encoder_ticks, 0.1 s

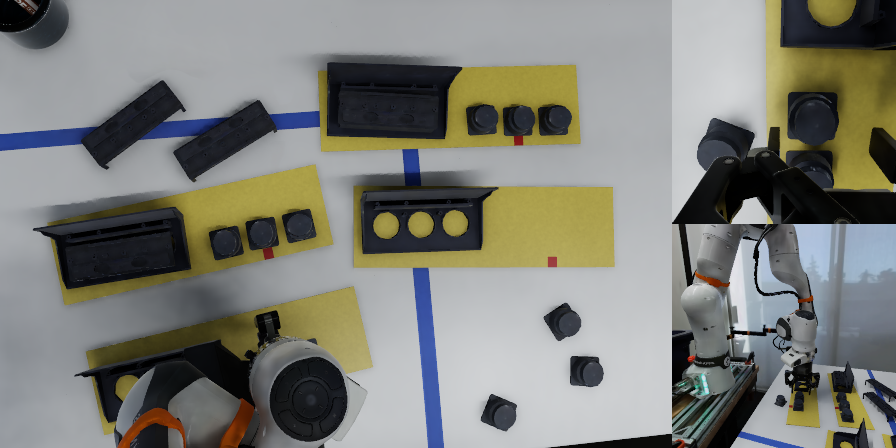R joints 30 21 -3 -155 68 172 42, 322 117 48, -6 13 -99, 99 13 -4, 70. Camera 458 72 966, 5 -7 -100, -11 -99 6
2387,2282,2017,288,2826,4001,2525,70

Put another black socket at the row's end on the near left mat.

2703,2169,1706,129,2405,3994,2965,70
